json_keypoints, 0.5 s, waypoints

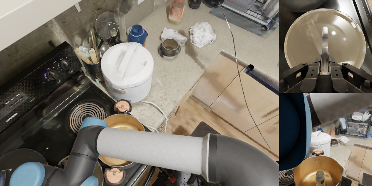R 467 390 126, -1 0 -100, -89 46 1, 12. Camera 256 231 874, 30 -36 -88, -77 -64 0
{"arm": {"points": [468.1, 390.8, 245.9, 481.0, 382.9, 125.8, 452.4, 397.6, 126.1]}}

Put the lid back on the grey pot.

{"arm": {"points": [462.8, 358.5, 375.7, 471.8, 353.9, 255.7, 453.6, 363.2, 255.7]}}
